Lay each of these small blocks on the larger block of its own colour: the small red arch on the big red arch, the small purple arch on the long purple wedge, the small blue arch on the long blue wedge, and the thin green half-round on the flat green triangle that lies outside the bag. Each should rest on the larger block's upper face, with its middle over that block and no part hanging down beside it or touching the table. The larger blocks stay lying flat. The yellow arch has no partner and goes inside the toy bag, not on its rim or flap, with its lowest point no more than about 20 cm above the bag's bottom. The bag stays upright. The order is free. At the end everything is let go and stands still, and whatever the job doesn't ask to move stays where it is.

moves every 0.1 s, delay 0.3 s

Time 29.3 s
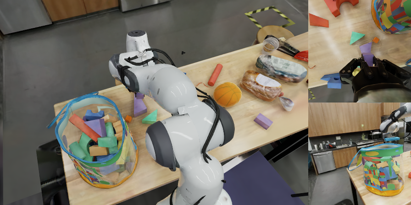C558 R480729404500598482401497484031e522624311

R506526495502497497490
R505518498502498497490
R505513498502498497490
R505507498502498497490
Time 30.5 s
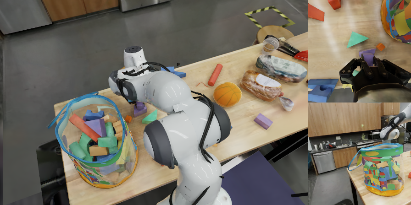C558 R481743400504598483403499474031e520625313

R499498498
R500498499
R500498499
hold
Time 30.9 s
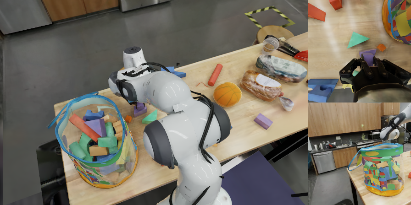C558 R481743400505598483403500474031e520624313

hold
hold
hold
hold
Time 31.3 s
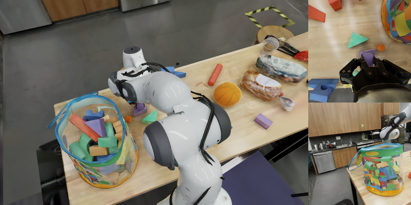C558 R481742400505598483403500475031e520624312

R500500500500500500526
R500500501500500500526
R500492501500500500526
R500483501500500500518
R498472511500501500509
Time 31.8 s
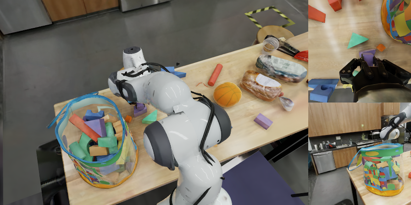C558 R481743400505598483403500475039e521624312

R496464520500502500500
R495468538499507500500
R495476554498512500500
R500488569497518500500
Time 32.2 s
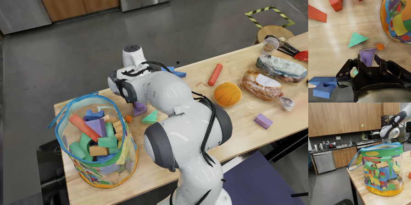C558 R481737402504599485403500476057e521624312

R504500581496522500500
R508505579495521501500
R509506574495519502500
R504513555495515503500
